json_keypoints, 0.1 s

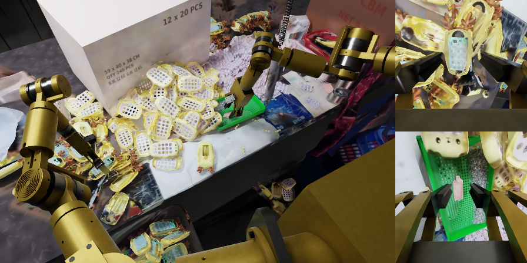R 566 -109 39, 30 1 -95, 95 -10 30, 40. L 546 465 59, -12 -17 -98, -94 -29 16, 78. Camera -33 356 927, 52 -26 -81, -46 -89 0
{"right": {"points": [529.9, -110.3, 153.4, 537.2, -106.2, 30.0, 594.0, -112.2, 47.6]}, "left": {"points": [560.1, 485.3, 176.0, 499.4, 451.4, 66.5, 592.4, 479.6, 50.5]}}

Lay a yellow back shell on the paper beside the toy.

{"right": {"points": [529.8, -110.6, 153.3, 536.9, -106.2, 29.9, 594.3, -112.2, 47.7]}, "left": {"points": [564.3, 487.1, 160.6, 504.1, 453.1, 51.1, 596.2, 481.1, 35.2]}}
